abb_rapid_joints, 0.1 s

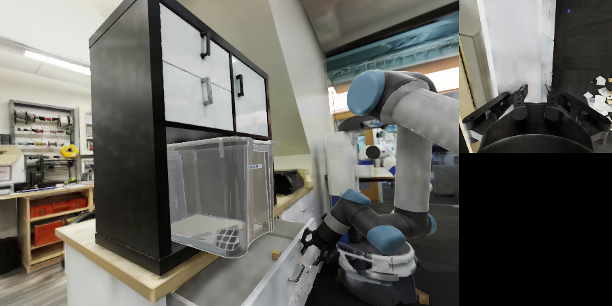R joints -225 -40 122 -201 -67 54, 568 -237 -106, 58 -3 -82, -82 4 -58, 40. Camera 398 527 281, 55 -83 4, -83 -55 -6
MoveAbsJ [-224.6,-39.6,122.3,-200.6,-67.3,53.8], vmax, fine, tool0;
g_MoveTo 39.7;

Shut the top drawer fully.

MoveAbsJ [-223.3,-36.9,118.8,-202.4,-65.9,55.6], vmax, fine, tool0;
g_MoveTo 39.6;
